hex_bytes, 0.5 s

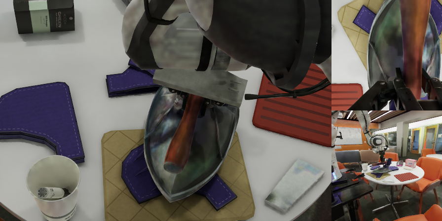R 109 729 574, 0 100 1, -96 0 29, 31. Camera 871, 6 79 61, 100 -8 0

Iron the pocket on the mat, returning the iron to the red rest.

A1297E8D67F88127FDFF8
